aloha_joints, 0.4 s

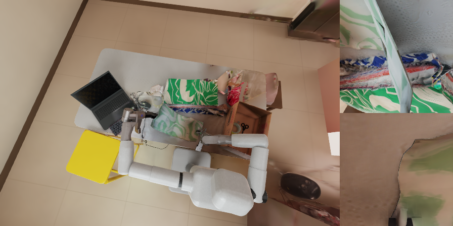R joints 97 4 -121 -100 -9 19 60, 372 43 12, 35 1 -94, 15 99 7, 9. L joints -124 86 120 -76 127 -56 73, 412 442 210, 34 -55 -77, 41 82 -40, 9. Camera 149 284 1251, 27 5 -96, 16 -99 0
[-2.168, 1.509, 2.090, -1.333, 2.208, -0.971, 1.267, 0.12, 1.700, 0.073, -2.110, -1.745, -0.160, 0.328, 1.048, 0.13]

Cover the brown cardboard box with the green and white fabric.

[-2.168, 1.509, 2.090, -1.333, 2.208, -0.971, 1.267, 0.00, 1.732, 0.087, -2.087, -1.769, -0.140, 0.317, 1.070, 0.00]
